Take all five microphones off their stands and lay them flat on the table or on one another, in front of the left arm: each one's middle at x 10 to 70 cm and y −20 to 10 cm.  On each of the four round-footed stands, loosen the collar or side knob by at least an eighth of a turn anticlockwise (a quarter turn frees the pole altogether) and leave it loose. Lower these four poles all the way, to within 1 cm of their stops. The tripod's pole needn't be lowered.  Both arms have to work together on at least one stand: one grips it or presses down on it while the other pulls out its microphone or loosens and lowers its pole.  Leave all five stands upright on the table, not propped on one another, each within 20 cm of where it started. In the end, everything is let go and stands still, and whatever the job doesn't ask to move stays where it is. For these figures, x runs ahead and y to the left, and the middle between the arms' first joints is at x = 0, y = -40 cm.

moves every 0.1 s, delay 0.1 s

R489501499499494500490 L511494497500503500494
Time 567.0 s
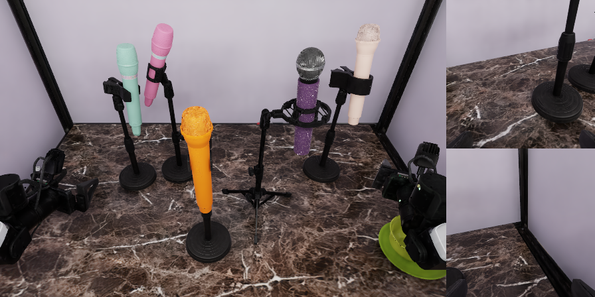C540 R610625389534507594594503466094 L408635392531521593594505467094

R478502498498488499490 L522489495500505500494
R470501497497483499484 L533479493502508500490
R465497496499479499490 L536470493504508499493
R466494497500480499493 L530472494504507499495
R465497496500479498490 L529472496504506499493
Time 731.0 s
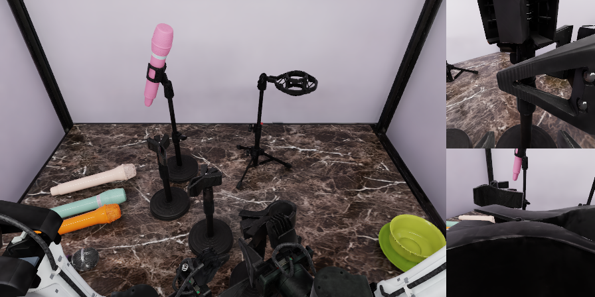C540 R512619337448504585585497552055 L506630326580504559559502420055

R527503473499504502500 L492489495500502495500
R531506468498503505500 L490486494500502494500
R529510476498503504500 L492482494500502492500
R520520485496503503500 L492478494500502491500
R509527492495502504500 L492477494500502491500
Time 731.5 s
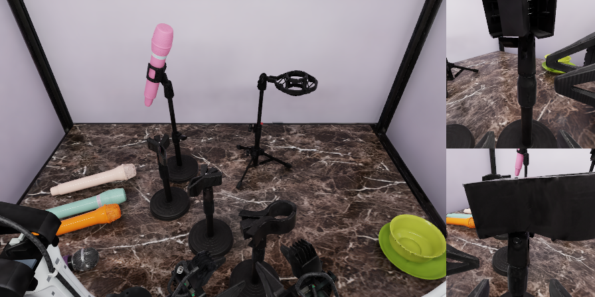C540 R520622327446505584584497554055 L504630325581504559559502419055

R503531495495501503500 L492479494500502492500
R494538500495500499500 L492478494499503492500
R489532504494500499500 L492479494499503492500
R487521505495499501500 L493482495499502493500
R483512511496499502500 L495485495499502493500
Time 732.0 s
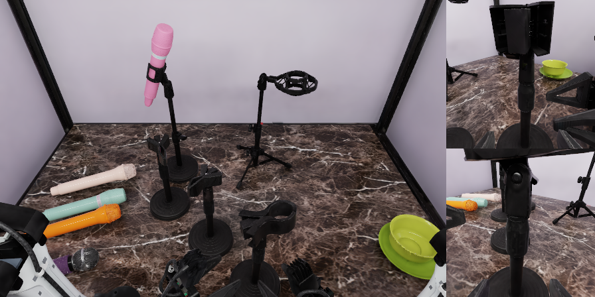C540 R520637327447512584584496554055 L502626324582500557557499418055

R482507514498499502500 L497488496499502494500
R481504516 L497489497499501495500
R482501514 L497490498499501495500
R485499511500499502500 L497490498499501495500
R487498509 L497491499500501495500
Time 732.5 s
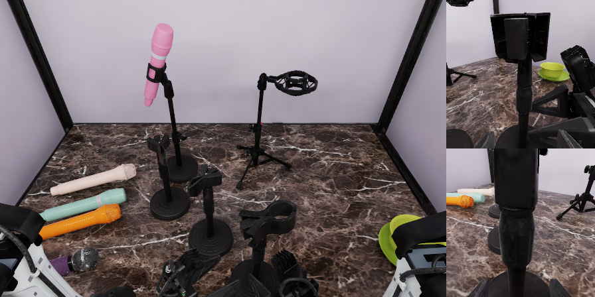C540 R516640332447514584584498554055 L502625323582499557557498418055

R489499508501500500500 L498492499500501496500
R491500506 L499495499
R492500506 L500497499
R493500507501501500500
R493500509501502500500
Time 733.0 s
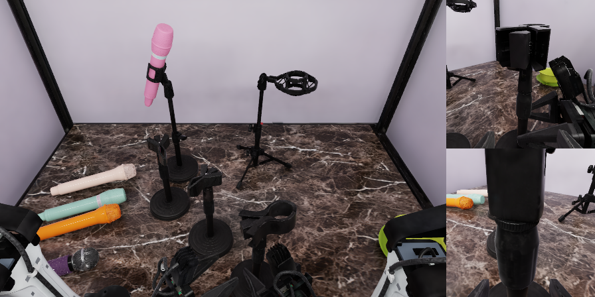C540 R515640335447514584584498554055 L501622323583496556556495417055

R494499507
R494499505
R495499502
R495499501
R495498502
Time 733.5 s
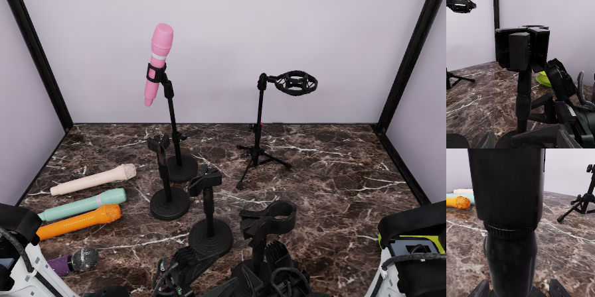C540 R514641336448514584585498553055 L501622323583495556556495417055

R495498502
R496498501
R498499501
hold
hold
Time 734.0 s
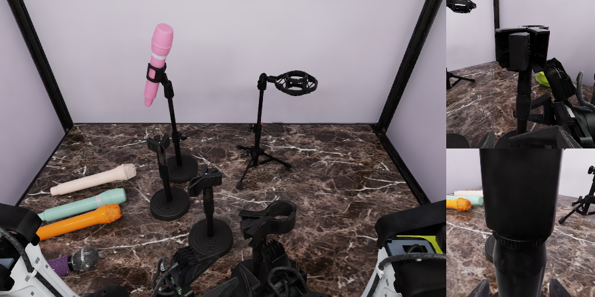C540 R513640337448513584585498553055 L501622323583495556556495417055

hold
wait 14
R500500500500500500460
R500500500500500500460
R500500500500500500460
R500500500500500500483
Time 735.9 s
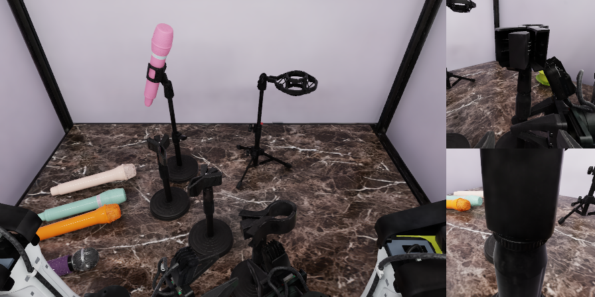C540 R513640337448513585585499552016 L501623323583496556556495417055

R501501500500500499484
R501501500500500499484
R500500500500500499484
R500495500500500501490
R499489500500501503490
R499481502500501505490
R499473503501502508490
R502470510501504509490
R504466516501506512490
